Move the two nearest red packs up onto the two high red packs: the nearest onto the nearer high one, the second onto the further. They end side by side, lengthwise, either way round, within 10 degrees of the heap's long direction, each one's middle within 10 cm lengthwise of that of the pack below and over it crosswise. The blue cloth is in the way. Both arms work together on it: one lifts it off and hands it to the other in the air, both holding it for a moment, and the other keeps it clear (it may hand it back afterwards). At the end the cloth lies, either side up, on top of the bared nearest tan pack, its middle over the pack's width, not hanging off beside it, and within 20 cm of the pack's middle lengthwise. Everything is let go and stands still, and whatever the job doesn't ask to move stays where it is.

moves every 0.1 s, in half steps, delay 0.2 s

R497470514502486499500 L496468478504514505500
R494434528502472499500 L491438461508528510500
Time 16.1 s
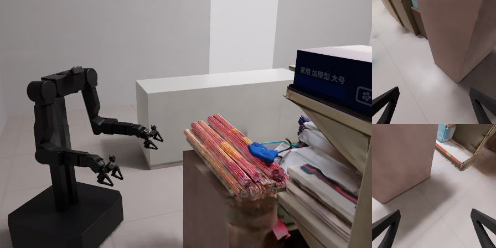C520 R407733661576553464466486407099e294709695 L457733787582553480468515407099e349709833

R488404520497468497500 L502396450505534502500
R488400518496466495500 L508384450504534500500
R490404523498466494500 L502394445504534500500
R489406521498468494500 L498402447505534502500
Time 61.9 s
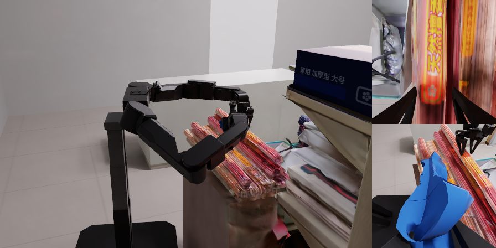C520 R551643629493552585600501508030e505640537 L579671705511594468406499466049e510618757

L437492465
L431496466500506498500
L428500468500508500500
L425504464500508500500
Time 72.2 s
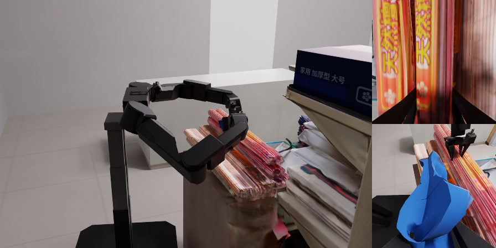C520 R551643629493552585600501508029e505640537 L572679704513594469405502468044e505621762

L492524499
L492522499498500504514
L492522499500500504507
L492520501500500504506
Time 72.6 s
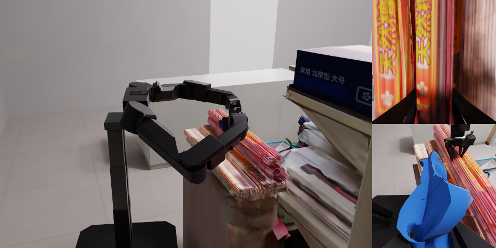C520 R551643629493552585600501508029e505640537 L572680703513594468405502468047e505621762

L490526503
L492524503
L492522503
L496514504
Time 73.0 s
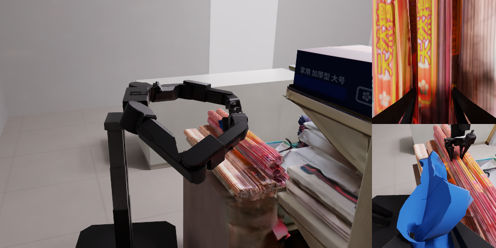C520 R551643629493552585600501508029e505640537 L572681703512594468405501468050e505622762

L498506502
L500504502
L498504500
L498504500
L498504500
hold
R496520524498498500490 L500478500
R492538548498494500490 L500454500
R485548563500488502490 L502436496
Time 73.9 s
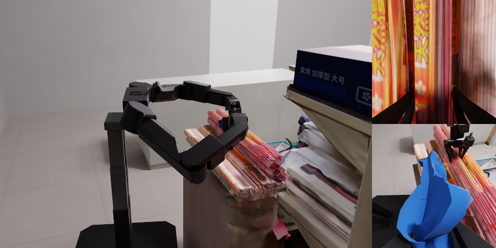C520 R551643629494554584600500506029e506641538 L571682704511594468405500468050e505622762

R477556578502484504490 L504420500
R480556577500486504490 L501416506
R480554571500488504490 L499420512
R480552571500488504490 L499418518
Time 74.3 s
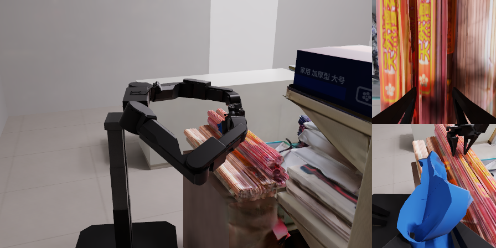C520 R550652639491555583599500512029e510646544 L570672704509594468405498468050e505617763

R480554571500488504490 L494416522
R482554571502488504490 L496416526e477438512
R482556569502488504490 L499442516e486446505
R482560569500490506490 L501472510
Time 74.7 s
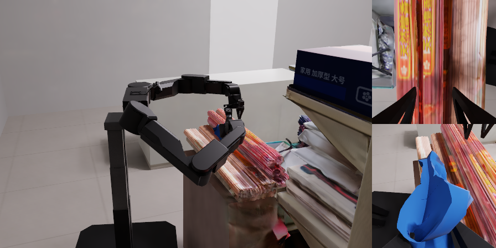C520 R548660651486555582598499518029e514652552 L569659708509594467405498468050e502611765

R483556565500490506490 L498492500
R486564551500490504490 L498494500
R491576535500492504490 L498492498e498474496
R492564523499496508490 L498492500e497470494
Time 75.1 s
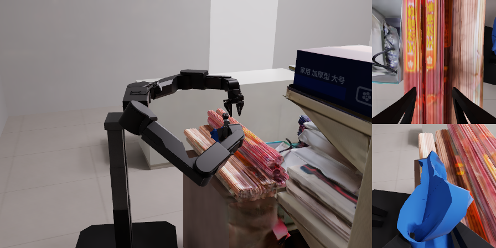C520 R546670661481556580597498524028e516658560 L570656709511594468405500468050e501605765

R498562506501498506490 L500486504
R500560494 L500486496
R502548494501502506490 L500494496
R500540496501502506490 L500496498
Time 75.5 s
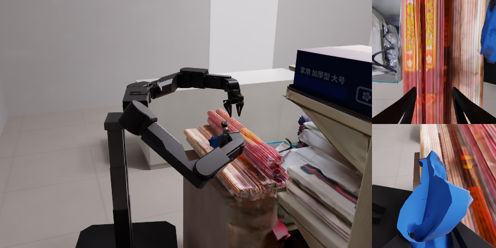C520 R547683660479557580596499527028e515664563 L569656709511594469405500468050e501603764

R500528496
R504530494 Le499480494
R500528498 Le500480494
R498520500 L500504504
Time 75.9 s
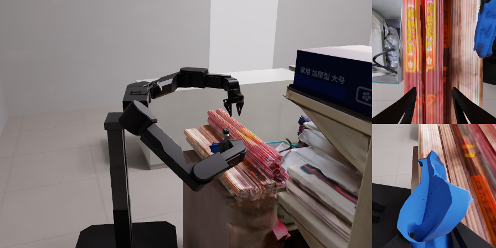C520 R548689657479557579597500526028e513667563 L569655709511594467405500468050e501602764

R498518502 L500504498
R498520502 L500504496
R498520502 L500504498
R496524500 L500504500
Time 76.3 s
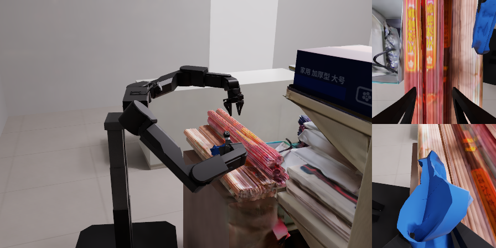C520 R549691655479556580597500526028e512668562 L569655709511594468405501468050e500601764

R496528500
R496530500
R494528503
R491526507
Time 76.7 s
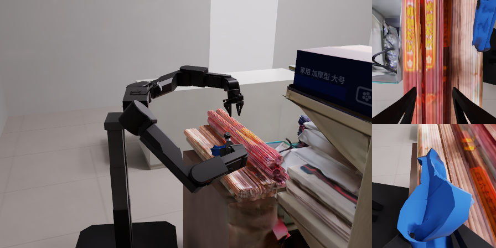C520 R549692654479555581597499526028e512669562 L569655710511594468405500468050e500600764

R491526507
R491526507
R491526507
R490524505
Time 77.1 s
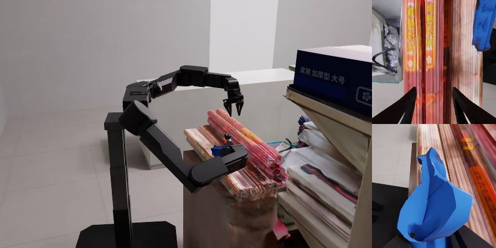C520 R550692654479555581597499525028e511669562 L569655710511594468405500468050e500600764

R490524505
R490524505
R490524505498498504540
R490524505498498504540
R489518509500498506540
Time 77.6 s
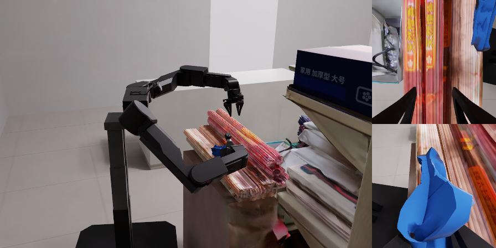C520 R550694653479556580597500525044e511670563 L569655710511594468405500468050e500600764

R491498511502498502540
R499490508502498498531
R500490504502498498517
R502492502502500498505
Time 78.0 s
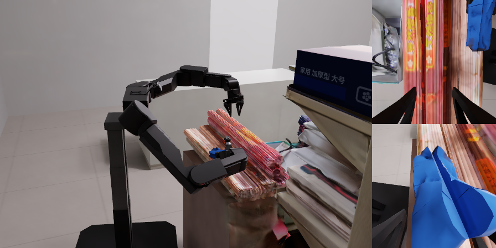C520 R548696654478556580597502525095e511671563 L569655709511594468405500468050e500600764

R502492502
R502494502
R500496502
R507474483
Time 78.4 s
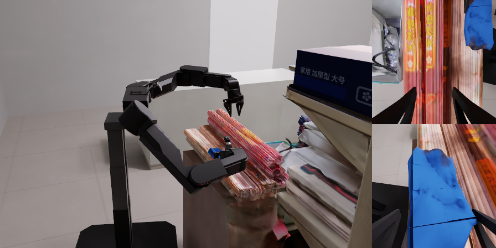C520 R548696654478556580597502526099e511670563 L569655709511594468405500468050e500600764

R513456461
R521448442
R523454422492504497500
R518448427492504499500
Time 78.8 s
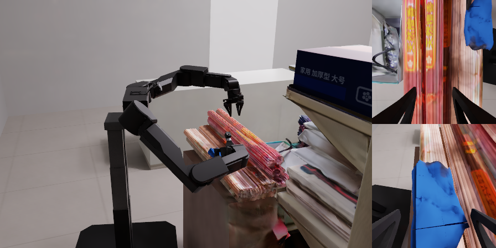C520 R550687652476553582596501527099e512665561 L569655709511594468405500468050e500600764

R513436437
R515424441494502498500
R515422441494502498500
R512460457494502498500
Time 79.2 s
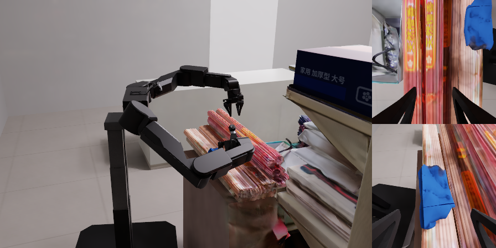C520 R552672641476553581596502527099e514653553 L569655709511594468405500468050e500600764

R506496474494504500500
R497520486496502504500
R497518486
R499516486
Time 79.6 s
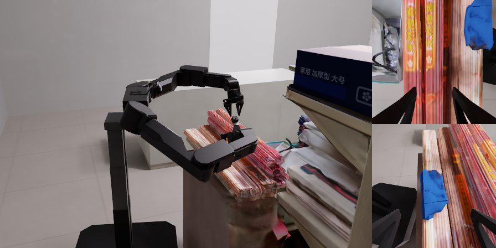C520 R554665638477555581596500527099e515644549 L569655709511594468405500468050e500600764

R499516486
R499514486
R501510488
R500504494
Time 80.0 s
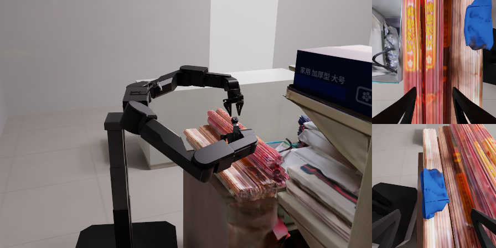C520 R554666636477555580596501527099e515645549 L569655709511594468405500468050e500600764

hold
hold
hold
hold
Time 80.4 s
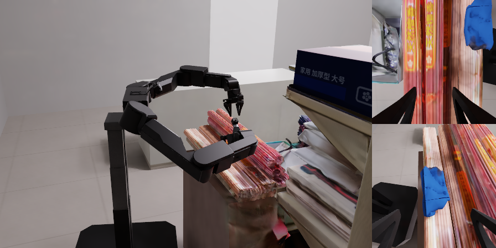C520 R554666636477555580596501526099e514645549 L569655709511594468405500468050e500600764

hold
hold
hold
hold
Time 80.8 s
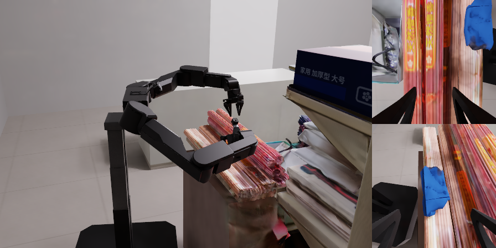C520 R554667636477555580596501526099e514645548 L569655709511594468405500468050e500600764

hold
hold
hold
hold
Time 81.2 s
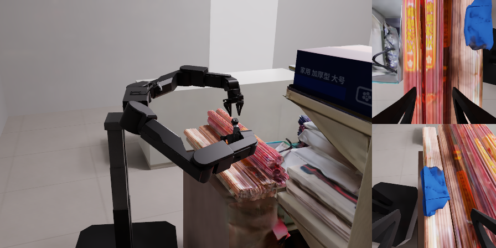C520 R554667636477555580596501526099e514645548 L569655709511594468405500468050e500600764

hold
hold
hold
hold
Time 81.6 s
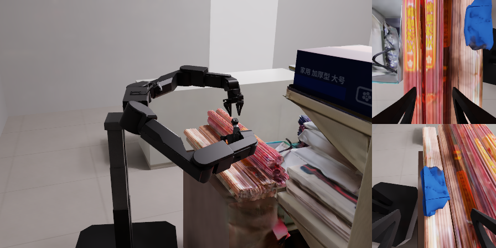C520 R554667636477555580596501526099e514645548 L569655709511594468405500468050e500600764

done
